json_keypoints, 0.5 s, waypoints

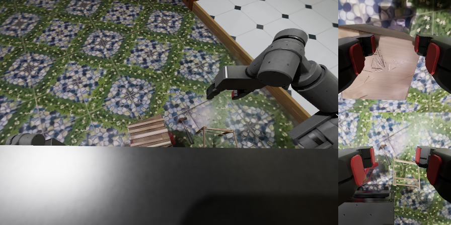R 560 -263 302, 28 0 -96, 0 -100 0, 106. L 256 558 -88, -10 -10 -99, -95 -29 13, 106. Base. Camera 137 -2 984, 43 0 -90, 1 -100 1
{"right": {"points": [526.7, -263.2, 417.1, 560.5, -200.3, 302.0, 560.3, -326.3, 302.0]}, "left": {"points": [267.7, 569.7, 30.7, 196.0, 539.5, -80.2, 315.5, 575.7, -96.0]}, "base": [0.0, 0.0, 0.000]}

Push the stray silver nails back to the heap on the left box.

{"right": {"points": [526.9, -262.6, 417.7, 560.1, -200.3, 302.0, 560.6, -326.1, 302.8]}, "left": {"points": [267.1, 573.8, 30.3, 195.5, 543.6, -80.7, 315.1, 579.9, -96.3]}, "base": [0.0, 0.0, -0.001]}
